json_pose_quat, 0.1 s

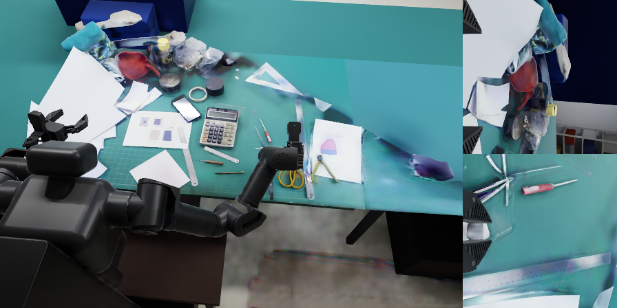R 461 -667 49, 58 3 -82, 5 -100 0, 22. L 481 223 200, 95 -17 -28, -16 -99 3, 108. Camera -351 -492 1257, 54 5 -84, 9 -100 0
{"right": {"position": [0.461, -0.667, 0.049], "rotation": [0.007, -0.953, -0.023, -0.302], "gripper": 0.022}, "left": {"position": [0.481, 0.223, 0.200], "rotation": [0.060, 0.797, -0.059, 0.598], "gripper": 0.108}}

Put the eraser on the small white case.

{"right": {"position": [0.462, -0.665, 0.039], "gripper": 0.000}}
